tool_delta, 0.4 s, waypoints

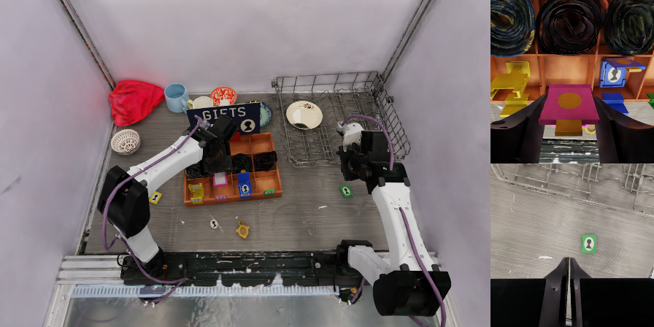R 295 784 428, -10 76 64, 96 -10 27, 0. L -106 850 454, 0 95 32, 99 -5 14, 47. Camera 978, -2 87 50, 100 2 0

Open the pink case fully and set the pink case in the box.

R473495480504491509500 L487495528506497507454
